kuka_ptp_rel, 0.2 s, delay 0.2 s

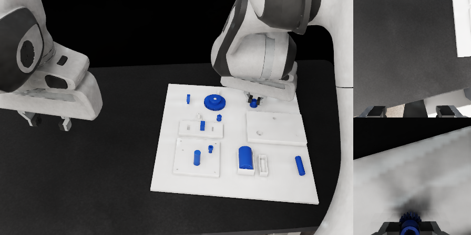R joints 10 40 -12 -114 15 152 58, 598 -279 30, 0 -1 -100, -44 -90 1, 15. L joints -4 -31 -6 -163 -4 132 53, 332 191 257, 0 0 -100, -26 -97 0, 43. Camera -121 3 710, 70 -6 -71, -8 -100 0

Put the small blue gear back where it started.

R: PTP_REL {A1 -0.13, A2 0.08, A3 0.14, A4 0.11, A5 -0.16, A6 0.00, A7 0.14}
R: GRIP(0.0)
L: GRIP(43.3)
